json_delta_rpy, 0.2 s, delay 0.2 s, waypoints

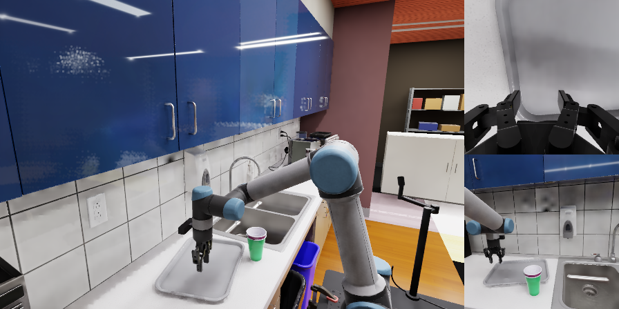R 564 150 115, 0 2 -100, 15 -99 -2, 50. Camera 44 898 746, 45 -86 -22, -88 -47 0

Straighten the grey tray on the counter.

{"arm": {"position": {"x": 25.7, "y": 69.3, "z": -33.5}, "rotation": {"roll": -1.4, "pitch": -0.2, "yaw": 5.5}}}
